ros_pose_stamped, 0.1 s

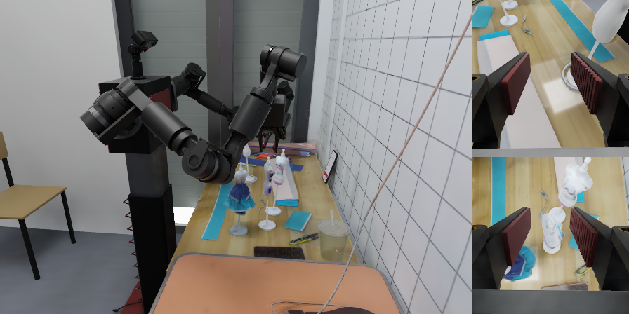R 460 -207 308, 3 51 -86, 100 -5 1, 42. L 468 253 164, -29 -77 -57, -94 35 0, 43. Camera 448 -1217 640, -9 93 -34, 99 10 0
right_pose: {position: {x: 0.4596, y: -0.2074, z: 0.3081}, orientation: {x: -0.697, y: -0.665, z: -0.195, w: 0.182}}
right_gripper: {position: 0.0425}
left_pose: {position: {x: 0.4683, y: 0.2534, z: 0.1643}, orientation: {x: 0.504, y: -0.730, z: 0.264, w: 0.379}}
left_gripper: {position: 0.0434}

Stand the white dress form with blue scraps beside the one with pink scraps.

right_pose: {position: {x: 0.4642, y: -0.2049, z: 0.3066}, orientation: {x: -0.702, y: -0.660, z: -0.197, w: 0.184}}
right_gripper: {position: 0.0445}
left_pose: {position: {x: 0.4685, y: 0.2533, z: 0.1642}, orientation: {x: 0.503, y: -0.730, z: 0.264, w: 0.378}}
left_gripper: {position: 0.0447}
